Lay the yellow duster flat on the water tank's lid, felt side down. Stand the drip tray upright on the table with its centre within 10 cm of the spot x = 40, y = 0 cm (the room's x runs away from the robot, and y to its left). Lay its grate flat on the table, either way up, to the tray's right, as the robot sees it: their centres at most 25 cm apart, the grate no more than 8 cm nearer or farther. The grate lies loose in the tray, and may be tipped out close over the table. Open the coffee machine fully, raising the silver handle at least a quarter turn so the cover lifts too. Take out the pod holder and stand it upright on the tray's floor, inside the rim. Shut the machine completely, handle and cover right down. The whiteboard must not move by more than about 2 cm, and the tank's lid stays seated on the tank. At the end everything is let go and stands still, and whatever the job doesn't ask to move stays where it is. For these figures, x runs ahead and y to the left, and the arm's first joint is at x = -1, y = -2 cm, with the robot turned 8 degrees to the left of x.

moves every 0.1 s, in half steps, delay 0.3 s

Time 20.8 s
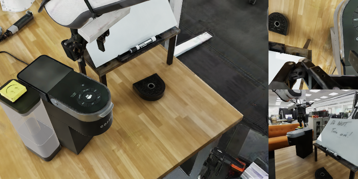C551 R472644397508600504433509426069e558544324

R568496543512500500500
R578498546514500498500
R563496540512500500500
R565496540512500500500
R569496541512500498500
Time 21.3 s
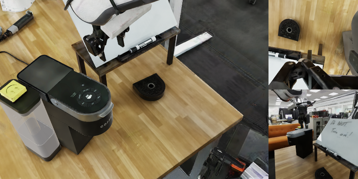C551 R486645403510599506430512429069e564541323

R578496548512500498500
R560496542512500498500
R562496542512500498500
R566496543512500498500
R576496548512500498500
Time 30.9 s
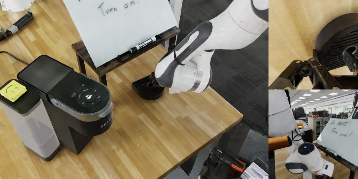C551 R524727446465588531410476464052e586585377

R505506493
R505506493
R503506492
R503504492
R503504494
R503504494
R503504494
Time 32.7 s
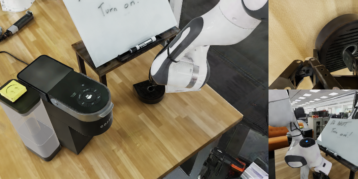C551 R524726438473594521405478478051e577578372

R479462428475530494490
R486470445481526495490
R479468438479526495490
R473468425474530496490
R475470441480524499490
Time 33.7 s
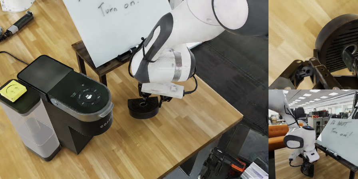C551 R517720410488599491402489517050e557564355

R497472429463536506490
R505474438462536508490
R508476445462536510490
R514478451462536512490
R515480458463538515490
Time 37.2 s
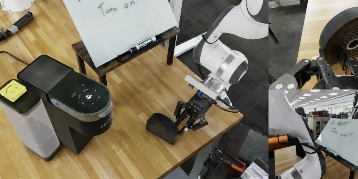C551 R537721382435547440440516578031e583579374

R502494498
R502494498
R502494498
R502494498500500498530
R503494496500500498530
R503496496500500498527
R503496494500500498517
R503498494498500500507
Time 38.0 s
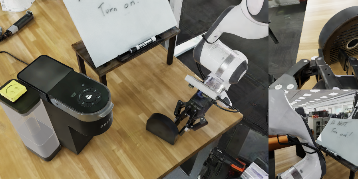C551 R537721382435547441440515578039e584579374

R501498494
R501500496
hold
hold
hold
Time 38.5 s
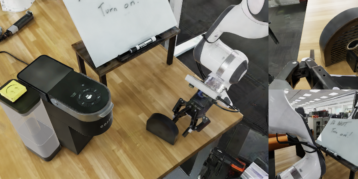C551 R537721382435548441440516578061e584578374

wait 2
R505500507
R508500513
R523500534
R537500552
R514472553506486503500
R487446543509474505500
R461426530513464506500
R446412524517458507500
R438406519519454507500
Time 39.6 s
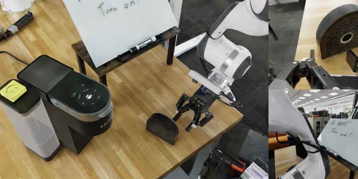C551 R540719387435549441439513578060e585578374

R441404517519454507500
R444428485514468504500
R448454456506480503500
R469478453500490502500
R474506443
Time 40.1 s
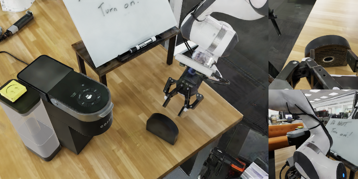C551 R530704392448554434422502562060e580570368

R474522445
R477542462
R483556479
R487552494
R490546502
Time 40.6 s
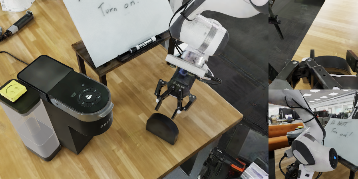C551 R524700385452554430418501557060e576566365

R487532506
R487520508
R493518519
R500518528
R506518537
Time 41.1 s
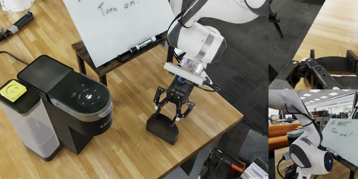C551 R524705381453554430418502557060e575567366

R514518543
R511518536
R508518526
R502516514497496504500
R499514506497494504500
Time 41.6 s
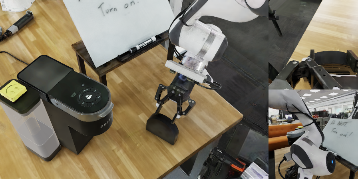C551 R525705385452555432419501559060e576568366

R491512495497494504500
R486510486497494504500
R479510477497494504500
R474512470
R478510472
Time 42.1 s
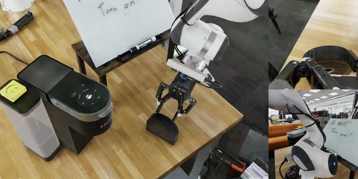C551 R525706386451555433419501559060e576569367

R483508479
R491484491
R496458499
R519462519488502496500
R543470537477502490500
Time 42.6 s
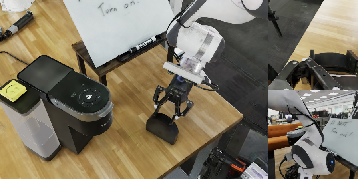C551 R523706383453554430418501557060e575569367

R548484542476502488500
R561516540474502488500
R564544530474502488500
R561566509479500493500
R551572496484498496500
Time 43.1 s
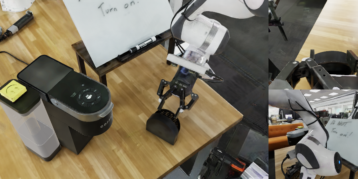C551 R528701387454551427419508557060e576570367

R538566488490498498500
R528552488494496501500
R518542491
R509534493
R505532495
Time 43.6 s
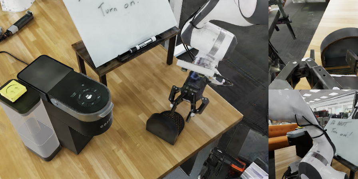C551 R539710387454545423420518558060e579579373

R503530494
R501532496
R501532496
R501532496
R499532496
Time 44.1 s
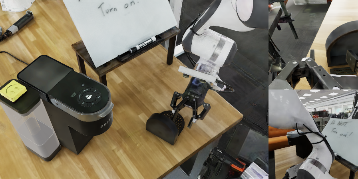C551 R540714384454543422420518557060e579582375

R498526498
R496522499
R496518501
R495516503
R495516503
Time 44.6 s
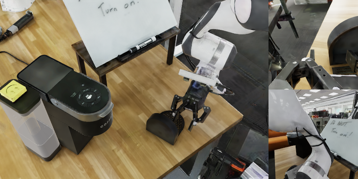C551 R541717383455543422420518557060e579583376

R496514501
R496510501
R498506502
R497502504
hold
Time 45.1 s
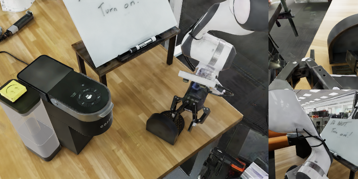C551 R540718383455544422419517556060e578584376

hold
hold
hold
hold
R484498473500502500460
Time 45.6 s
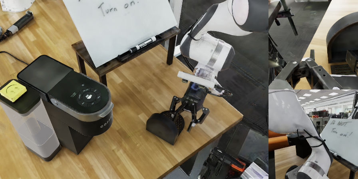C551 R540719383456545422419517556060e578585376

R469498449500502500460
R469498451500502500460
R478496460500502498460
R489490478502502498464
R497486491502504498475
R499486496502504500485
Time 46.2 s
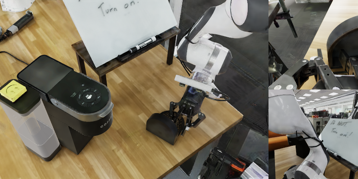C551 R537720379456544422419517555031e577585376

R501486494502504500489
R501480494502504498489
R501472494500502500490
R502468500513494492490
R501470504524486486490
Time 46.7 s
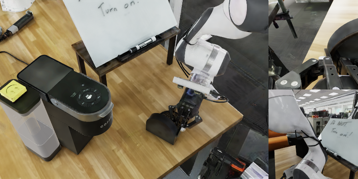C551 R536720377456544422419518556011e576583375

R498472502534478479490
R497472495538472474490
R495476491541470472490
R498480490541472470490
R498484490543474472490
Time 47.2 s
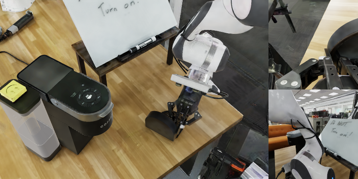C551 R535717379461555426418515555011e573575370

R500490490542474474490
R498492490544476476490
R496496489544476476490
R492496489546476479490
R488498488546478479490
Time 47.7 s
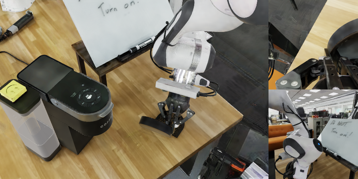C551 R531716378482579441412513545011e564563358

R484500487547478481490
R484502487547480483490
R481504489549480485490
R481504489548480487490
R481508489548482489490
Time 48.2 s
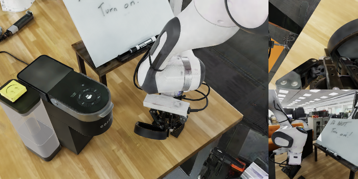C551 R527718377498594466408511536011e557556345

R479510491550482489490
R479516491550484491490
R477524490550484491490
R481536493550486491490
R484542500548488493490
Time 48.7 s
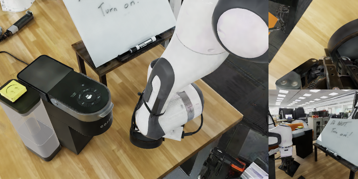C551 R524719374507600499405507529011e547555332

R487542506539490494490
R492540513535494493490
R493534519531496495490
R491532521531496497490
R487532518531496497490
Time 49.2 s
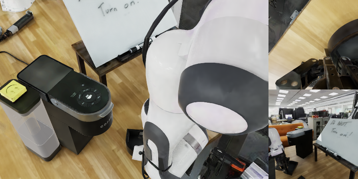C551 R521723370509596527403502523011e531562314

R487532516523496497490
R485532516514496498490
R483526518508498499490
R483520520
R481516517
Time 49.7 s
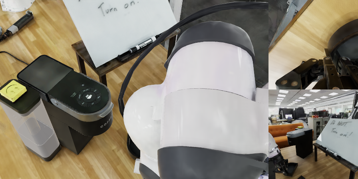C551 R522726370510590542402501522011e522572301

R482514513
R482514513
R486514510
R493512509
R499508504
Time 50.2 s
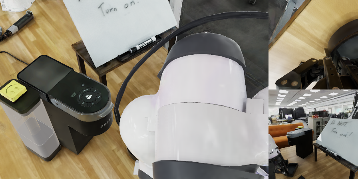C551 R521727371509589544402500521011e520576299

R502504500
hold
hold
hold
R502500498498500498514
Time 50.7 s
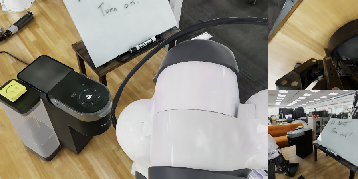C551 R520729373509589545402500521011e519578299

R502500498498500498512
R502500498498500498512
hold
hold
hold
hold
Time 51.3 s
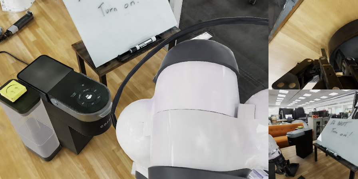C551 R520729373510589544402500521023e519578299

hold
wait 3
R497460495
R495424495498496502500
R481402481493484503500
R474396462487472506500
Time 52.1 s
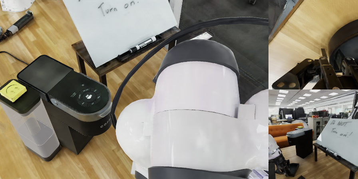C551 R520729373510589544402501521023e520577299

R468406446479462507500
R465418440474456508500
R464424442474454508500
R461426448474452508500
R459426449476452511500
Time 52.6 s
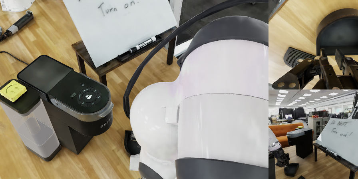C551 R513716371503590543400500507023e528565297

R455428449476452511500
R455426449478452511500
R457424451480450511500
R460420455486450512500
R465418462492452511500
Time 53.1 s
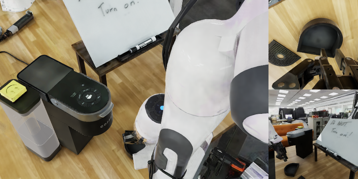C551 R505706365491594532402497480023e541551305

R470414471500452512500
R472414473504452513500
R477412478510452512500
R482412485516454513500
R485410490520454513500
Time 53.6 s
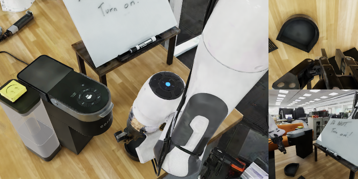C551 R496694359478596520413490452023e559542314

R486408488522454514500
R485408492524456516500
R485406494526456518500
R493430495518470515500
R501456494510482512500
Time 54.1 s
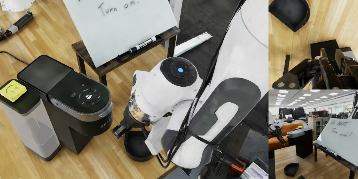C551 R490680358466592520433491427023e572537313

R505476493505490507500
R504488488503494507500
R500492488503496507500
R498492488503496507500
R500492490501496504500
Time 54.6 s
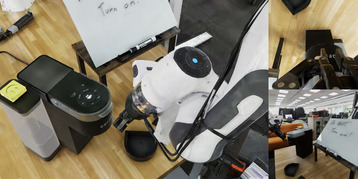C551 R489669359458588522446495416023e582535310

R501492496
R502494500
R500496502
hold
hold
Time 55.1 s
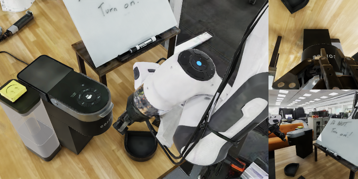C551 R488668357456587522449495414023e583535310

hold
hold
R496502497
hold
hold
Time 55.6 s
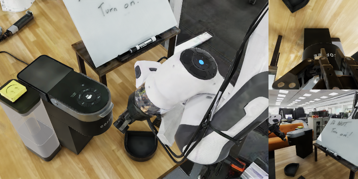C551 R489668358455587522449495414023e584534310

hold
hold
hold
R479502515500502500478
R459502528500502500478
R457488530502500500481
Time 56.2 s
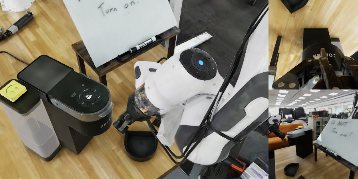C551 R489668357455587521449495414023e584535310

R464478527502500498491
R477464519
R490452511
R495440505
R493424505
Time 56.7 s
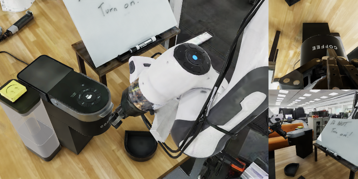C551 R484665360453586522449494414000e583535312

R491416509
R488414510
R486418512
R484422512
R482428513
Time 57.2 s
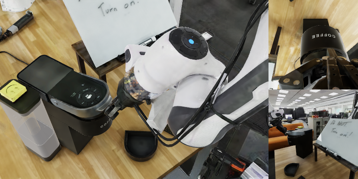C551 R483657361454586522448494415000e591534311

R478432513
R474478512496498489500
R474520512493498483500
R480534509493498483500
R476548514495498481500
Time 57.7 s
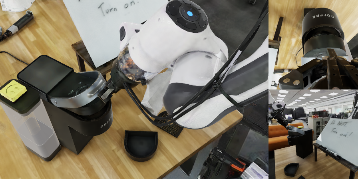C551 R480645364454585523447494415000e600534309

R471550518497498479500
R469550519497500479500
R473538518498498484500
R473532518498498486500
R477528517498498488500
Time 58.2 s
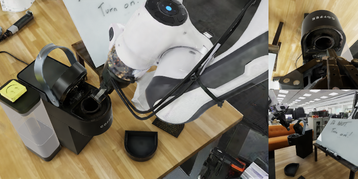C551 R477649365460590520446495416000e593534311

R479524515498498488500
R482522511498498488500
R482522509498498488500
R482520509498498490500
R482520509498498490500
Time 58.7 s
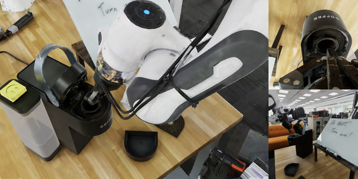C551 R473654368466592520445498416000e583535312

R485518508498498490500
R487514506497498491500
R490510502497498493500
R492506501497498493500
R494506499497498495500
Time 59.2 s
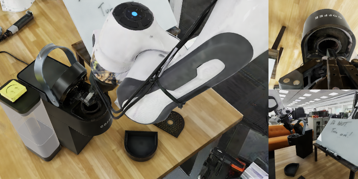C551 R471657369469593520445500417000e578535312

R494504499497496495500
R494504499497496495500
R494504499
R496502499
hold
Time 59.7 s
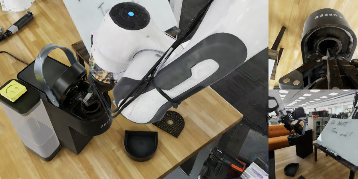C551 R471657369470593520445500417000e577536312

hold
hold
hold
hold
R493514503
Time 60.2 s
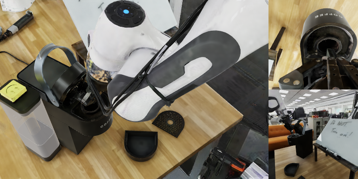C551 R470658370471594519446500416000e575536311

R489524506
R487526508
R486530512
R484528512
R484526514
R486520514
